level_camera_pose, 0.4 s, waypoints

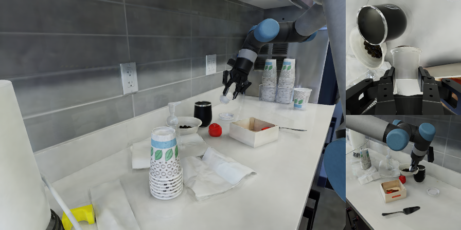R 243 204 891, -44 87 -23, 89 46 4, 32. Camera 368, -1 31 95, 100 4 0
R561551473456587477589546504032

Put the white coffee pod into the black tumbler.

R542545483466585460591520464000
